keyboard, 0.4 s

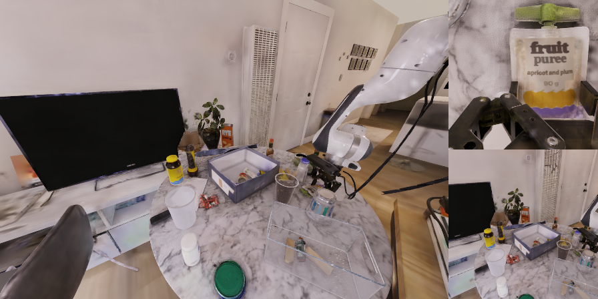R 465 518 551, -21 98 -4, -18 0 98, 67. Camera 527, -1 44 90, 100 3 0

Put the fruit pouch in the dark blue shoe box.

> a3 r50 s6 x40
